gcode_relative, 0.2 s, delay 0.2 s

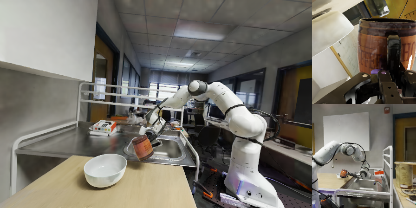R 484 203 111, -42 91 2, -79 -38 49, 14. Camera 90 731 383, 54 -84 -5, -83 -54 9

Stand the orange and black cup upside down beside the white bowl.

G91 G1 X0.2 Y-0.1 Z-15.7 A1.2 B-2.5 C0.0 S0.0
